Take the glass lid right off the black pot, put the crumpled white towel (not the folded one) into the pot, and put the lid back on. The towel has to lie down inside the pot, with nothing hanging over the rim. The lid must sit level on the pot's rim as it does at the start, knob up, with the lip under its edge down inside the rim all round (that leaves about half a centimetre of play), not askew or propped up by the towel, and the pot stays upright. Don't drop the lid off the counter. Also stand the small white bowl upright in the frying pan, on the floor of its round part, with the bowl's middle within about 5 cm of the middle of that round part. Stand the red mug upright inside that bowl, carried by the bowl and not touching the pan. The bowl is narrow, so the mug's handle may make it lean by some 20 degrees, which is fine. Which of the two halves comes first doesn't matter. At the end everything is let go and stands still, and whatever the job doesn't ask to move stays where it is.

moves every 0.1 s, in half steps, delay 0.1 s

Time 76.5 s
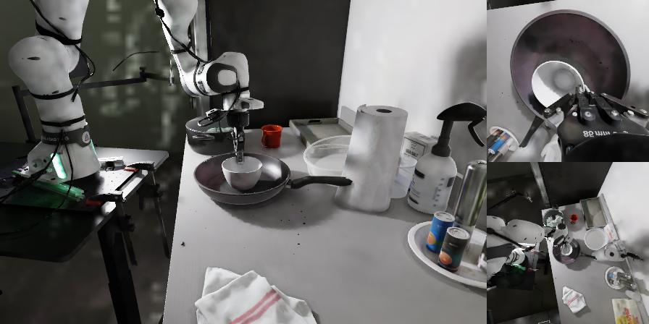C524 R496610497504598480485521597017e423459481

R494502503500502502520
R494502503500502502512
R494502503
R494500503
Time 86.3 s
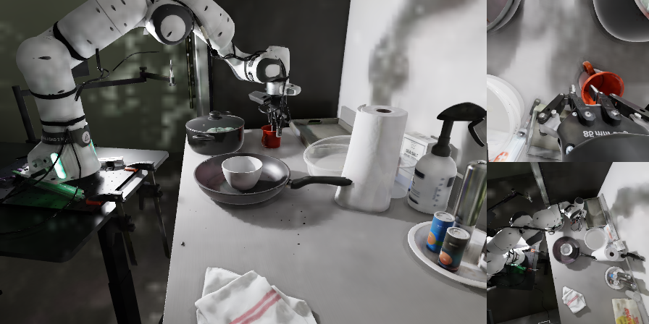C524 R533610566501600500460500592036e442498503

R500500498498500502465
R500500500498500502475
R500500500500500502484
R502500500500500500492
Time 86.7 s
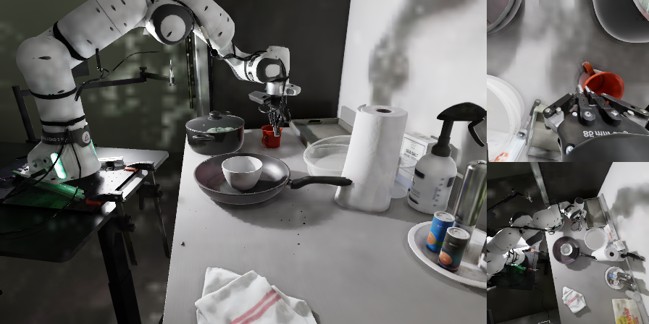C524 R533610566500600500460500592007e442497503

R500504500500500500493
R500506502500500500493
R500506502
R500506502
R500506502
R500506502
R500506502
R500506502
R500506502
R500506502
R498490498
R497476492
R492458473
R486442453
R478430430498500502493
R472420414
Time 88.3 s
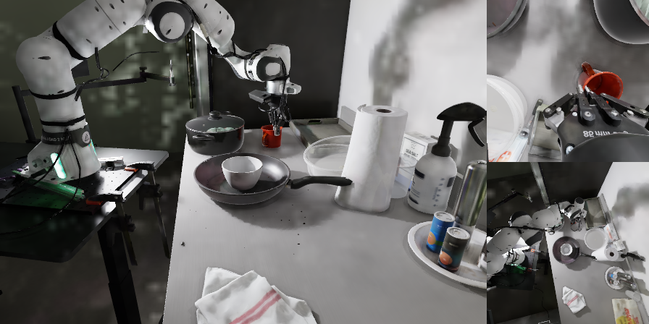C524 R532607562500600499461501592007e441494500

R466420407
R460424405500496502493
R456430407500494502493
R454434412500494502493
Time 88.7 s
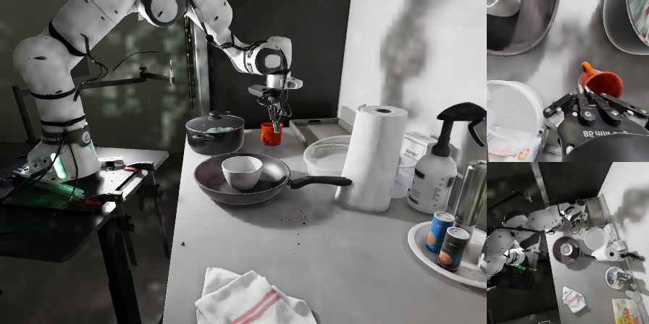C524 R530600549498600496462503593007e439484494

R455438416502494502493
R457440415504494502493
R457442415504494502493
R457444415504496500493
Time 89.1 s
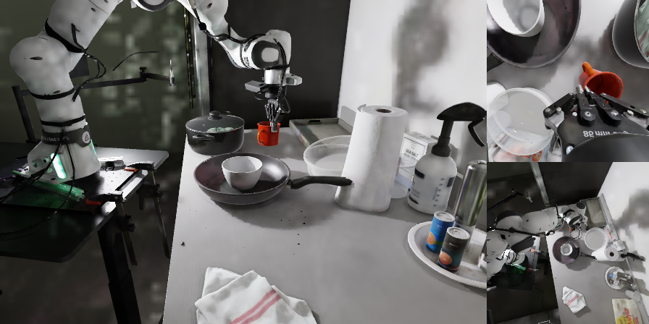C524 R526595535496600492462505592007e435475489

R455446418506496499493
R453448420506496499493
R453448420506496499493
R451450420506496499493
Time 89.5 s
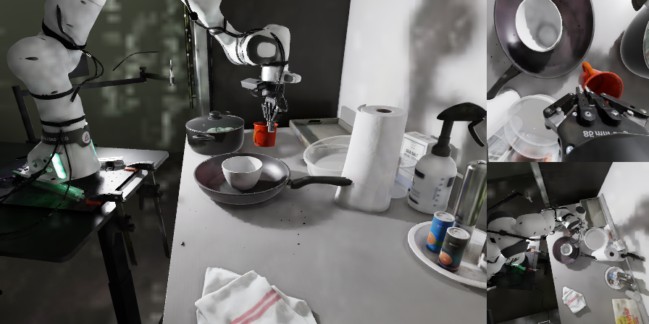C524 R522591522494599490462506592007e431468483

R451450422506496499493
R451450422506496497493
R453450422506496497493
R455452420506496497493
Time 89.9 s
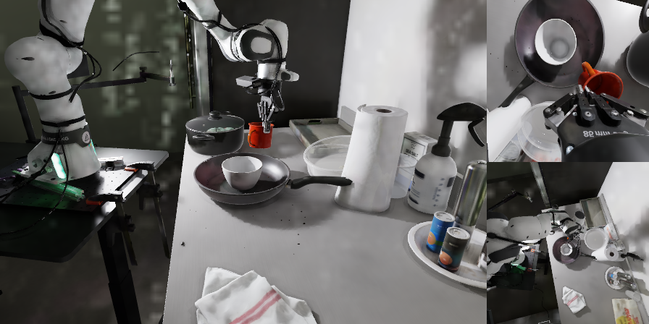C524 R517587509492599489462507592007e426462479

R455458420506494497493
R457464419506494497493
R457474419506496497493
R457480419506496497493
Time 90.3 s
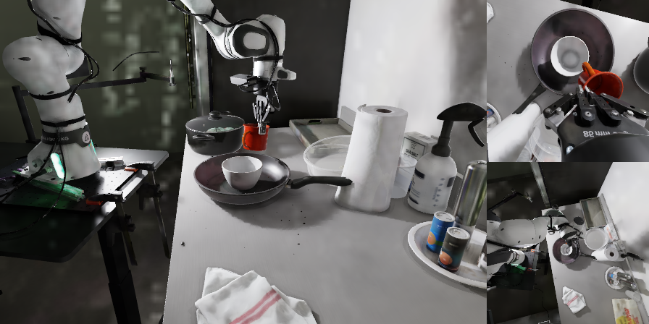C524 R513585498491599487461508592007e422457475

R460488427506496497493
R464490437506496497493
R470490450506496495493
R477486472507496493493
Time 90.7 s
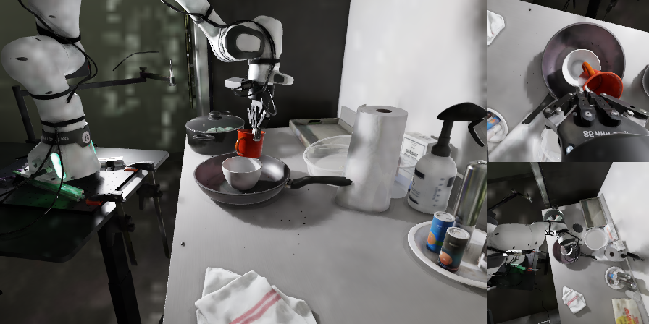C524 R508586484488598486462509592007e419455472

R482486477507494493493
R484486481507494493493
R486486479507494493493
R486488479507496493493
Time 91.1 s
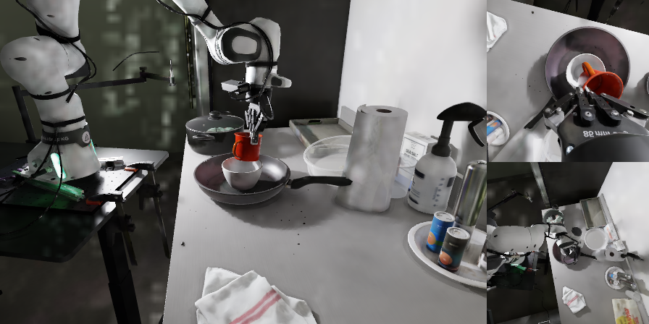C524 R506587481489598486461508592007e418454471

R486488481507496493493
R486488483505496494493
R487486485505496494493
R489484487505494494493
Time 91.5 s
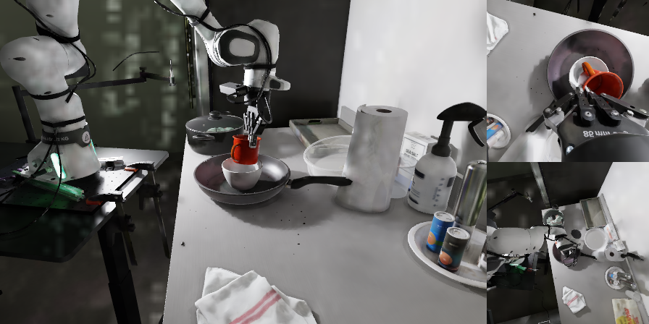C524 R505588478488598486462508592007e417454470

R491482491505494494493
R494480495505494494493
R496480498505494494493
R496480500505496494493
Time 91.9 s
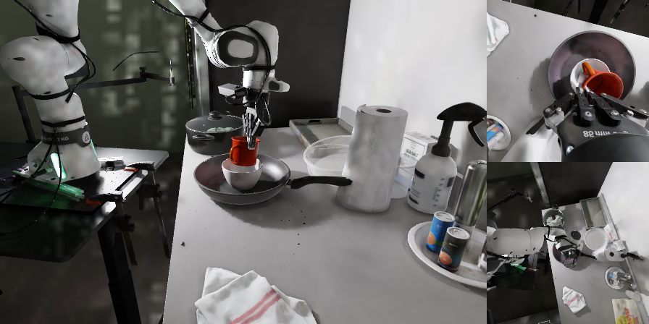C524 R504589476488598486461508592007e417453470

R496480500505496494493
R496480500505496494493
R496480500505496494493
R494484503506498495493
R494490505
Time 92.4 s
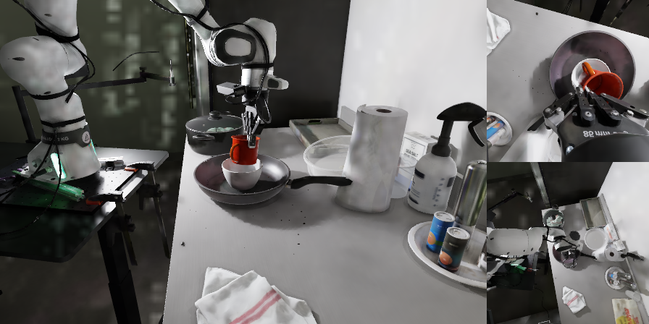C524 R504586476491599488460508591007e415452470

R497498506
R501502506
R503506506
R504506504
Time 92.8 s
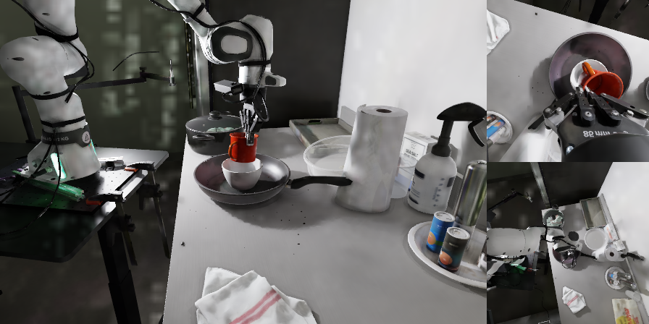C524 R503585476492599489460507591007e413451469

R506504501
R506504499
R506504499
R506504499
R506504501
R506504501
R506504501
R506504501
R504502500
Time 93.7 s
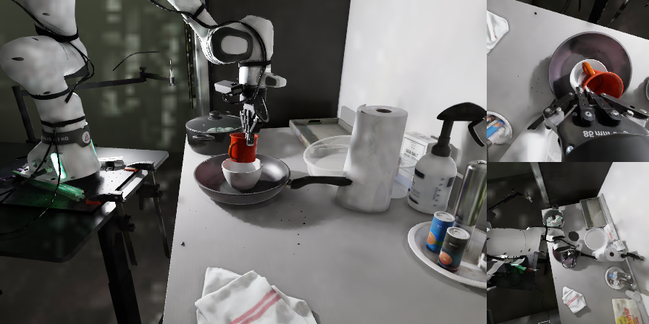C524 R504586476492599489460507591007e413451469

hold
hold
hold
hold
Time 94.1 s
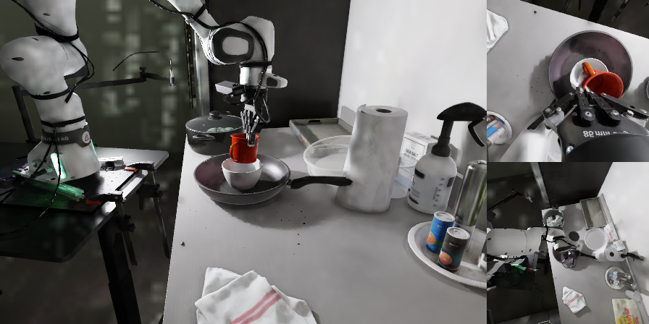C524 R504586476492599489460507591007e415452469

hold
R498512498
R498526498
R500540498
R500552498
R501552494
R501548492
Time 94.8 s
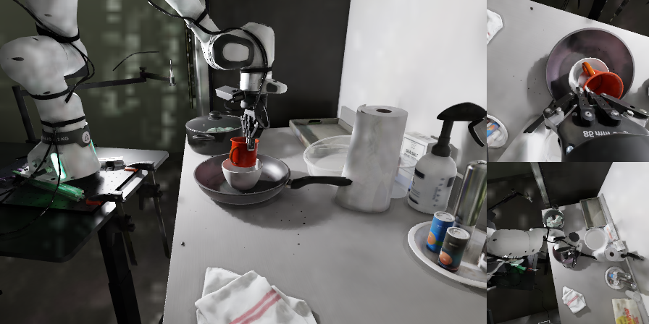C524 R504592477491599491460505591007e417454469

R503532490
R503524490
R505520490494500499493
R505514490494500499493
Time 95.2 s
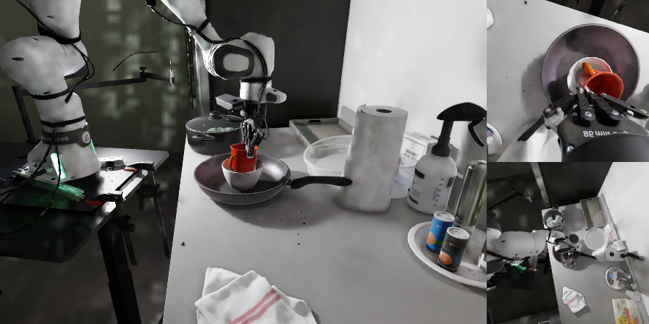C524 R503597478490599492460504591007e420456469

R505516488494500497493
R507518487494500497493
R505516488494500497493
R503518490494500499493
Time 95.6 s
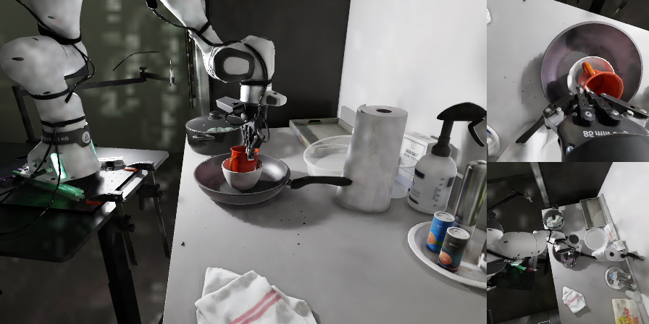C524 R504599477491599492460504591007e421457468

R503518490494500499493
R505516490492500497493
R505512490492500497493
R505508492494500497493
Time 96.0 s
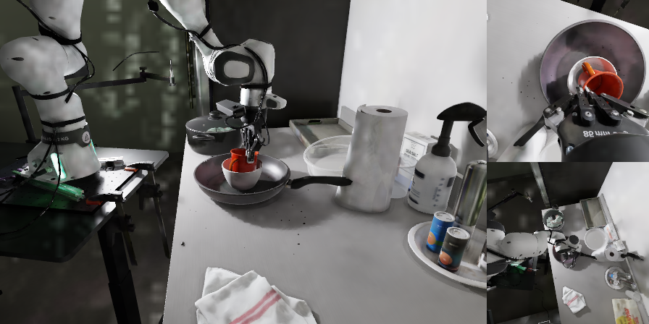C524 R504601477490599492459504591007e422458468

R503504492494502497493
R505502492494502497493
R503502494494502499493
R501502494494500499493
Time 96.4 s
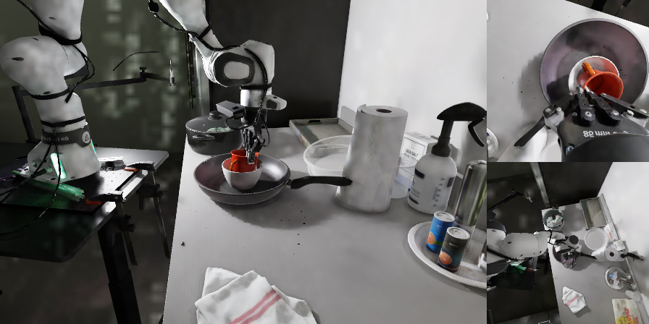C524 R504601476491599491460505591007e422458468

hold
hold
hold
hold
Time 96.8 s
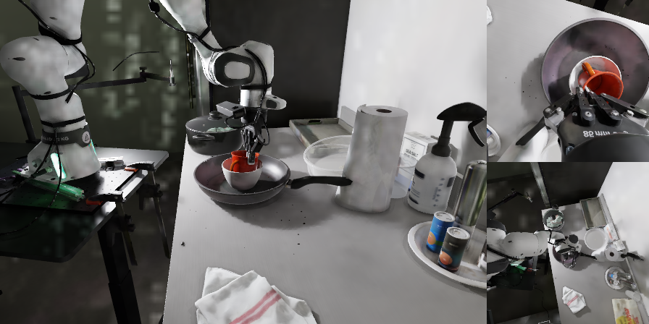C524 R504601476492599489459507591007e422458469

hold
hold
R500500498500500500540
R500500498500500500540
R500500500500500500540
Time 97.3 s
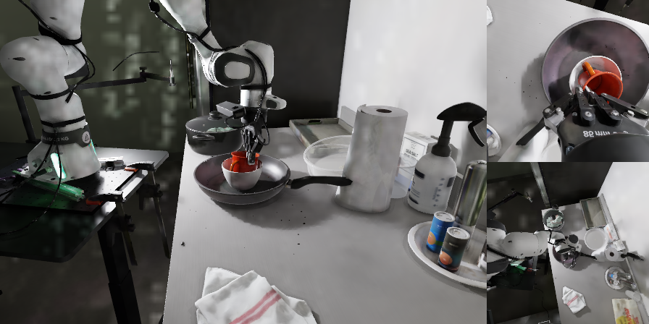C524 R504601476492599489460507591018e422458469

R500500502500500500540
R500500502500500500540
R500500502500500500540
R498500502500500500540
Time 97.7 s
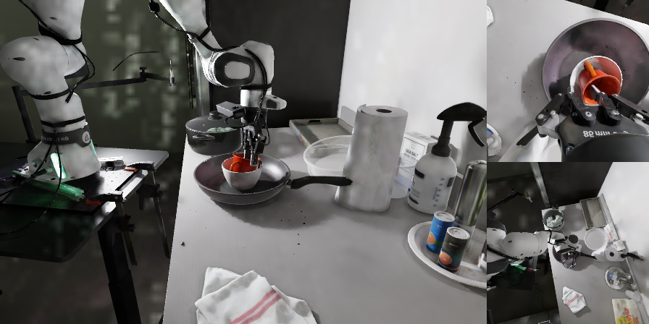C524 R504601476492599489460507591053e423458469

R498500502500500500535
R498500502500500500527
R498500502500500500518
R498500502500500500509
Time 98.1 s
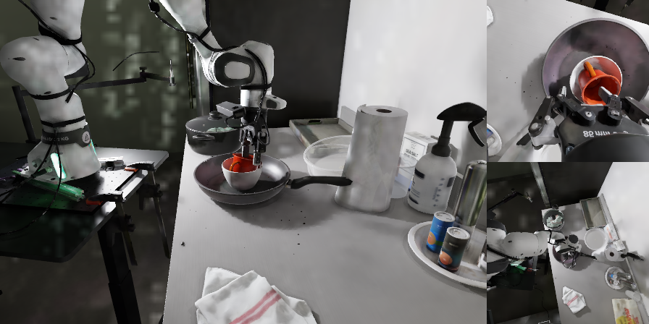C524 R504601476492599488459507591088e422458469

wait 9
R500486502
R500472502
R498450504502500500500
R496428504504500498500
R488410503508500497500
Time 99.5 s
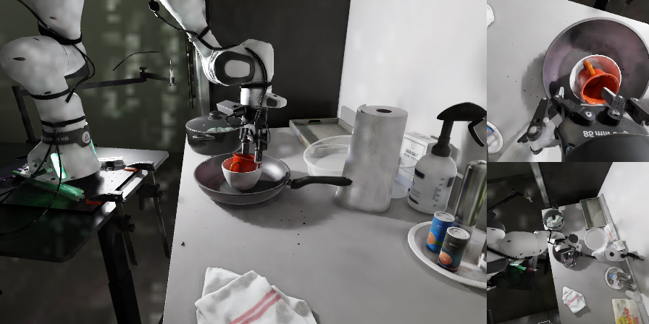C524 R506599477494599488459508591088e420456469

R474400502512502497500
R458398498516500497500
R447400495516498497500
R437406491516496497500
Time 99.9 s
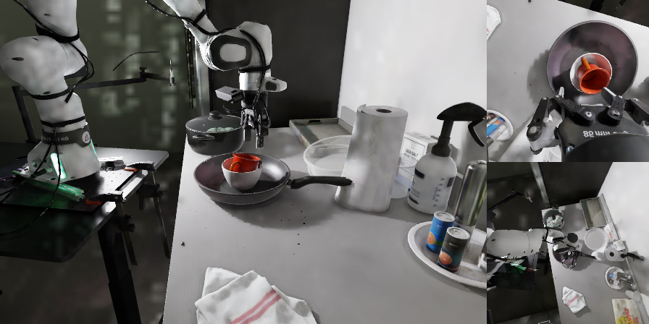C524 R505586477498600493461505592088e412451469

R433410492516496497500
R427414490512496499500
R425418488508496499500
R437438493506496501500
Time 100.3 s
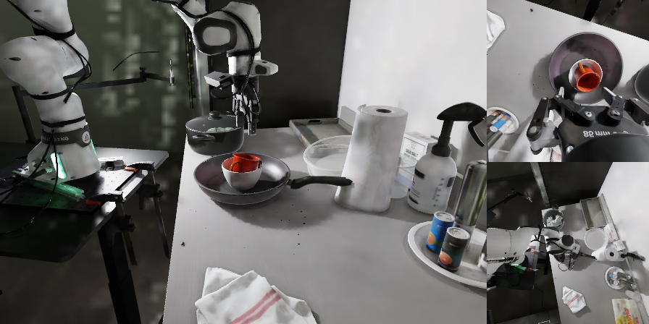C524 R499575475501600498461503592088e401445469

R452460498504496502500
R466476501504496504500
R474488502506496505500
R480492504506496505500
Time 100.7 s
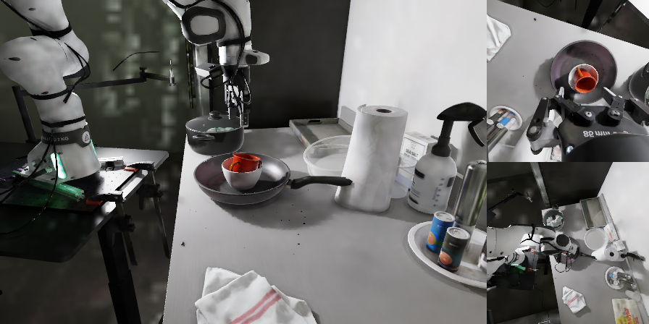C524 R495571474502600497461503592088e394442470

R484490503506496503500
R488490501
R490490501
R494492501
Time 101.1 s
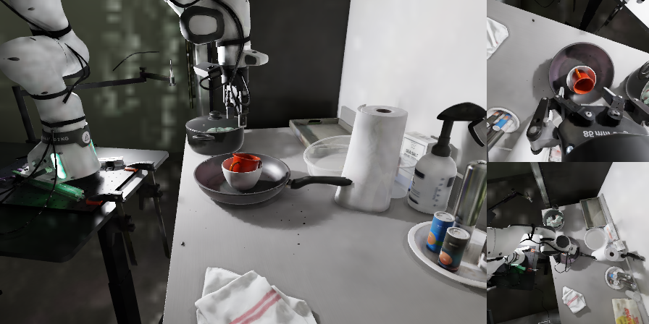C524 R494571475500600500460500592088e393442470

R496496500
hold
hold
hold
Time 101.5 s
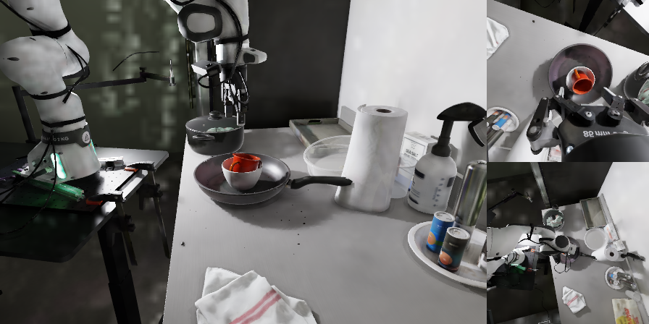C524 R493570475500600500459500591088e392442470

hold
hold
hold
hold
R504502500
R504502500
R504502500
R504502502
R504502502
R504502502
R504502502
R504502502
R504502502
R504502502
R504502502
R504502502
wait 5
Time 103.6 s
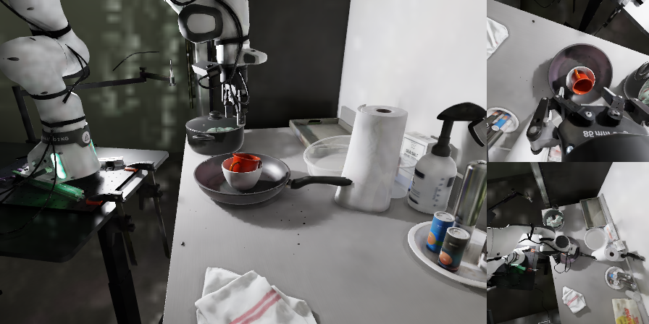C524 R493570475500600500459500591088e392442470

hold
hold
hold
hold
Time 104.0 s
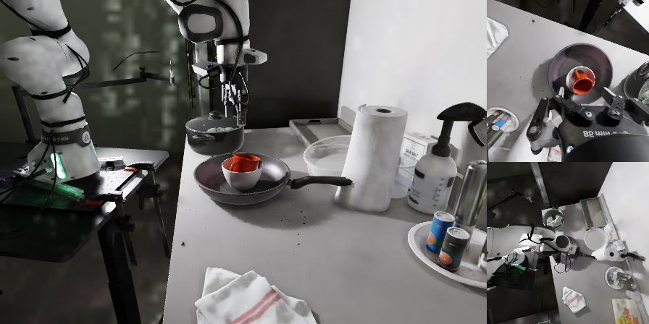C524 R493570475500600500459500591088e392442470

done
